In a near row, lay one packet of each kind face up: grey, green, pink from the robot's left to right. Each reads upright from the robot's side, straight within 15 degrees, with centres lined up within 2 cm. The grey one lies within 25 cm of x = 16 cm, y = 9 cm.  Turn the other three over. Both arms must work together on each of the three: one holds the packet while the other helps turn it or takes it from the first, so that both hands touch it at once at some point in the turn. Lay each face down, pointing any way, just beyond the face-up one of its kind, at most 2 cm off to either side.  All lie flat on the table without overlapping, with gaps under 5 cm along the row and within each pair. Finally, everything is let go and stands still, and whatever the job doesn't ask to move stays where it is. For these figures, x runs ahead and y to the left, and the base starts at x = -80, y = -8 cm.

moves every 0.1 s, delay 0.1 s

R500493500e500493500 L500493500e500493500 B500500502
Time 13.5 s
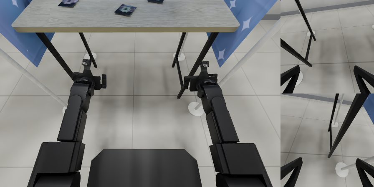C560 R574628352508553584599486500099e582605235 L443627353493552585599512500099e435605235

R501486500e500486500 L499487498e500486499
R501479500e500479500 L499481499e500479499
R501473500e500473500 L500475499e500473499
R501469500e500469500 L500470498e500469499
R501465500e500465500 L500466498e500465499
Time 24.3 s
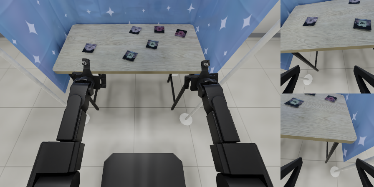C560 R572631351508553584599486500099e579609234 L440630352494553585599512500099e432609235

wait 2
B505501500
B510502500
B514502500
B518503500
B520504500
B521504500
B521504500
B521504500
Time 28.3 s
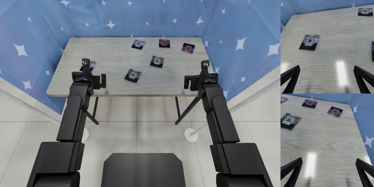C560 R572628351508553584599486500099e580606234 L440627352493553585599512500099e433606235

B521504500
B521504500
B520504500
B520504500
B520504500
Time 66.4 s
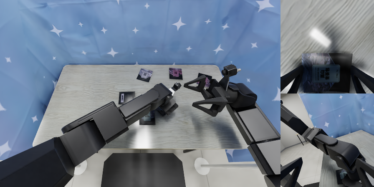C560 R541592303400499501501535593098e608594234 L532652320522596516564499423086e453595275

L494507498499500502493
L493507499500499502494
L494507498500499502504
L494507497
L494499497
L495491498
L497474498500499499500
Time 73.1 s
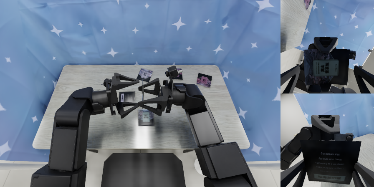C560 R499592301400501500501535593075e572609235 L498592303597507521499407536099e439609221

R506520513505500481490 L480504503500498502500
R509522521507499476490 L493502502
R509527523508498473490e523487533 L498502502
R508528523507497472490e525485537 L499501502e493497500
R510532521506496470490 L499501502e492497501
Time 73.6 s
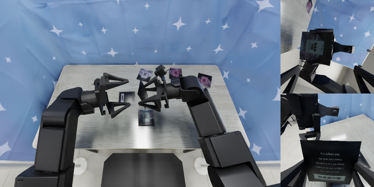C560 R502607309411545501512523597075e577605246 L492591303597506523498406535099e431607220

R507530522506496472490 L499505501
R505529522505495473490e511481541 L501504501
R505529522504494472490e511477545 L502503501
R511532522505493469490 L501502501
R509533523503494471490
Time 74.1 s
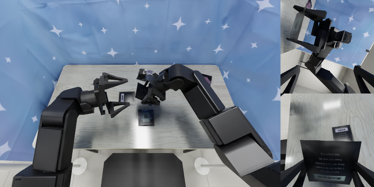C560 R506624320446584501511506599075e581597264 L491592304597508523499406535099e430607220

R504533520502494472490e490475544
R498530521501493473490e484472547
R503530520501491471490 Le494497501
R502528517500495478490 Le493497501
R497525510499496485490
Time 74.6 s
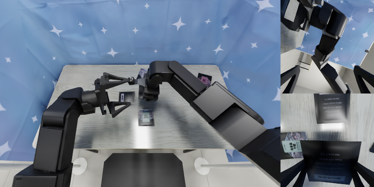C560 R510639329488599501503499600075e576588281 L492592304597507523498407536099e429607220

R499522505499498491490e486485518 L498499500
R499519504499499496490e492487515
R502512503500499497490
R504508503
R499502502
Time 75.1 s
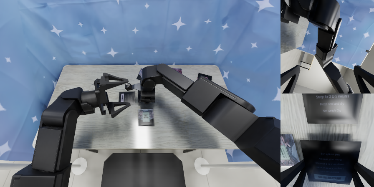C560 R510650330499600500500500600075e570584287 L491593304597508523499407536099e428606220

R497499502 L500498500
R496497502 L500498500
R496497502
R495497502
R495497502
R496496502500499500504
R498497502
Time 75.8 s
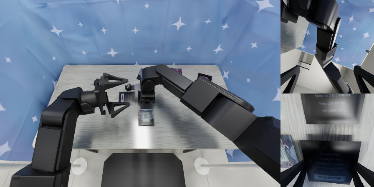C560 R509650330500600499500501600075e570584287 L491593304597508523499407536099e428606220

R500499501500500500490
hold
hold
hold
R500502499500500500504
R500505499
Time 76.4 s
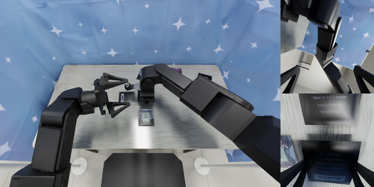C560 R509650331500600500500500600075e569583288 L491593304597508523499407536099e428606220

R501507499500500500490
R500507498
R500504498499500500514
R500502498499500500514
R499501499500500500510
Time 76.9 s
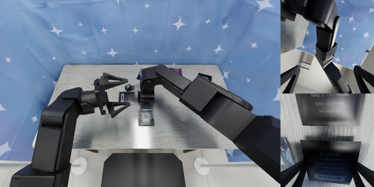C560 R509652331500600500500500600081e569583288 L491593304597508523499407536099e428606220

hold
R500492499
R500483499e507494503
R499470501500502502500e513493503
R508461508502503501500
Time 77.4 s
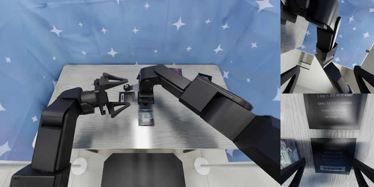C560 R507647329500600497500503600086e570583288 L491593304597508523499407536099e428606220

R518471517503511504513
R522483522503518506513
R529493522502523507507e529495495
R532497522502526508500e531496493
R540499522503525505500
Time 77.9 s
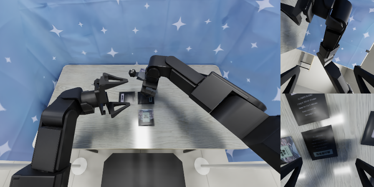C560 R513639338490600502527501596098e577582287 L491593304597508523499407536099e428606220

R535498522504527507500
R531499518504527508500
R532503515504526507500
R534502518505527506500
R534500520506527506500e514505486
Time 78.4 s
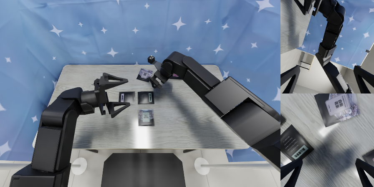C560 R529638351482597519573500569098e586584280 L491593304597508523499407536099e428606220

R533499519506526505500e510505487
R535500518506526503500
R533501518507527503500
R529502516507526504500
R526502517507526503500
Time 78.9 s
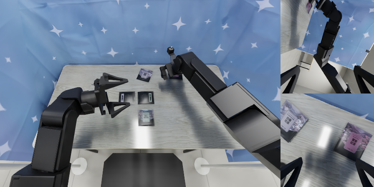C560 R546637363490591540597499526098e587588276 L491593304597508523499407536099e428606220

R523503516507526502500
R518506512505521502500
R516510508503516502500
R512519503501510500500
R508525500499505500500
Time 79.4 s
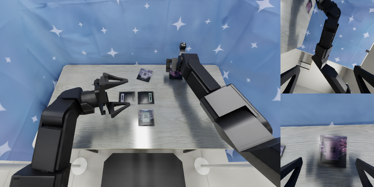C560 R553638371502586551600501495098e582590275 L491593304597508523499407536099e428606220

R504524498
R504520497
R503512497
R501506497
hold
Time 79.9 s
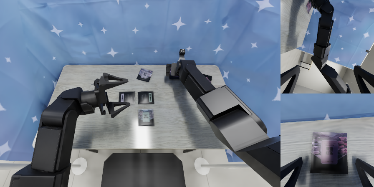C560 R555647370505587549600499492098e579591276 L491593304597508523499407536099e428606220

hold
hold
hold
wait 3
R500502500
R500505499
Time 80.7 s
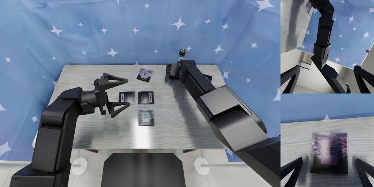C560 R555647371504587550600500491098e579591276 L491593304597508523499407536099e428606220

R501509498
R501510498
R501509498
R500506499
R500504499
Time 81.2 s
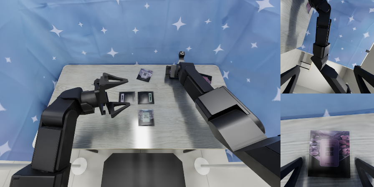C560 R555652370504587549600500491098e578591276 L491593304597508523499407536099e428606220

R501504499
R501504500500500500469 L501501502501500502500
R501504500500500500469 L502502505502500504500
R499505497499499500482 L504510514504499511500
R498503498500499499491 L505515525508499517500
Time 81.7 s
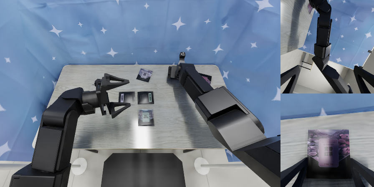C560 R556652370504586550599501490076e578591276 L492594304596512524504406534099e427606222

R499503498499499499492 L508518535511500522500
R499503498499499499492 L509524540511500526500
R499503498 L511525539510503526500
R499503497 L511526540510504526500
R499495497 L510527540510504526500
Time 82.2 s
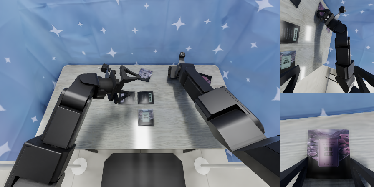C560 R556652370504586550599501490076e578591276 L496606321583546530544411515099e422602242

R499487498 L510529540510505526500
R498474495 L510529539509506526500
R499465491 L508530540508506527500
R497473475503497499490 L510529541508507526500
R496485461503497498490 L511529541507508526500
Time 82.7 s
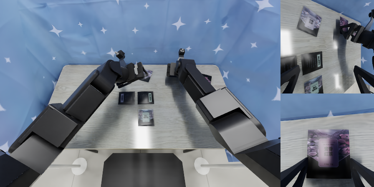C560 R552644367502588548600502491075e579593272 L499620341557574536581441494099e424593267

R490497441501497498490 L515529541506509526500
R484498433501496499490 L516528540505509526500e538478544
R482494432503495500490 L513527539504509525500e542478540
R483492433503495500490 L513528536502509523500
R483493432502496499490 L506527529502506518500
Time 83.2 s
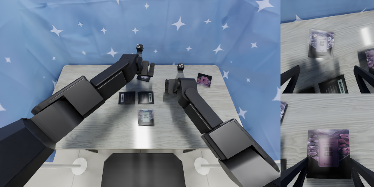C560 R546643338502587549600501494075e584602249 L505633360526588539595484472099e437583287

R482494431501496499490e502509443 L503524522501503513500
R482495433501495500490e501506444 L500525510500501508500
R482495436501496502490 L501525504499500503500
R484498452501497501490 L502517501
R489502466 L502512500
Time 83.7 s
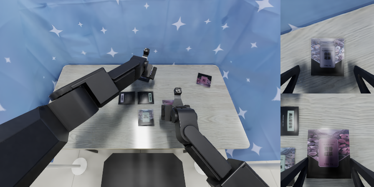C560 R537643304500587549600501499075e585606224 L505646367514590541594500467099e449578294

R496509484 L505505499
R497514492 L507501498
R498512496 L508499498
R499509495 L508499498
R499504496 L508499498
